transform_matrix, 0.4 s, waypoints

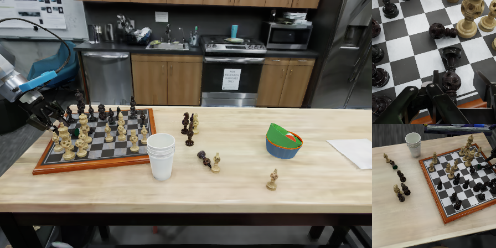R 539 104 49, 7 -66 -75, -100 -10 -1, 50. Camera -66 -458 481, 85 16 -49, 20 -98 3
matrix: 0.065 -0.995 0.074 0.539 -0.745 -0.097 -0.660 0.104 0.664 -0.012 -0.747 0.049; gripper: 0.050

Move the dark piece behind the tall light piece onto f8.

matrix: 0.034 -0.997 0.064 0.547 -0.509 -0.072 -0.858 0.105 0.860 -0.004 -0.510 0.039; gripper: 0.045
